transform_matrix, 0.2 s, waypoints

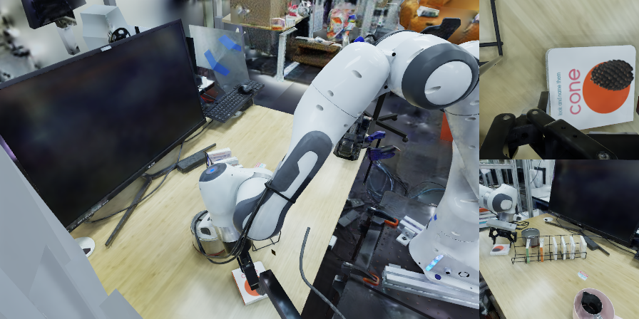R 410 343 28, -32 1 -95, -75 61 26, 84. Camera 189 731 798, 42 -65 -63, -84 -55 0
matrix: -0.577 -0.751 -0.321 0.410 -0.795 0.607 0.009 0.343 0.188 0.260 -0.947 0.028; gripper: 0.084

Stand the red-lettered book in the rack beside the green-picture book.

matrix: -0.569 -0.767 -0.298 0.419 -0.804 0.594 0.005 0.337 0.173 0.242 -0.955 0.017
